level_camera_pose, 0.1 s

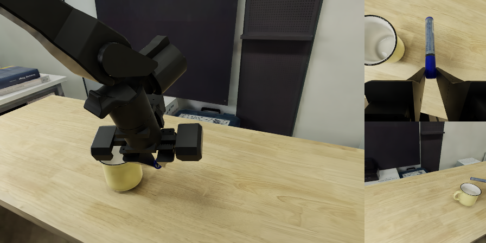R -62 276 346, 12 92 38, 99 -7 -15, 14. Camera 387, -2 48 88, 100 5 0
R485569336512592538599493485014

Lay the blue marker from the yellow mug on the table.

R487577335516588544597494476000
